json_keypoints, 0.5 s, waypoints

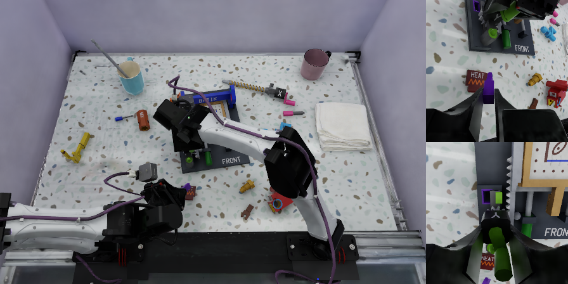R 300 83 76, 49 9 -87, 17 -99 -1, 36. L 143 103 89, 85 -27 -46, 3 -84 55, 15. Camera -168 10 949, 48 0 -88, -1 -100 0
{"right": {"points": [241.9, 72.5, 180.0, 295.7, 110.6, 75.9, 304.9, 55.3, 75.5]}, "left": {"points": [41.7, 135.2, 144.1, 143.8, 88.4, 98.5, 142.8, 117.5, 79.5]}}

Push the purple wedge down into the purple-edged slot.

{"right": {"points": [242.5, 70.1, 180.8, 296.1, 112.9, 76.8, 306.8, 46.8, 76.6]}, "left": {"points": [44.9, 160.8, 162.2, 141.6, 118.3, 104.3, 141.5, 135.9, 94.8]}}
